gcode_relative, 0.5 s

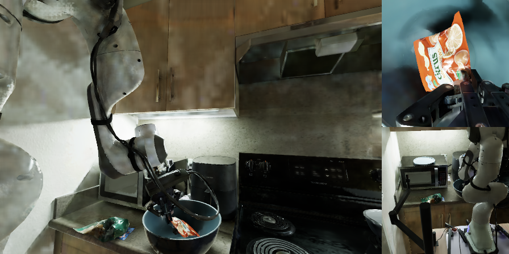R 460 -26 131, 21 -18 -96, -75 60 -28, 8. Camera -44 -309 423, 92 37 7, 37 -93 2

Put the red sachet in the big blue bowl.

G91 G1 X0.5 Y-0.4 Z-18.3 A0.0 B0.0 C0.0 S0.3
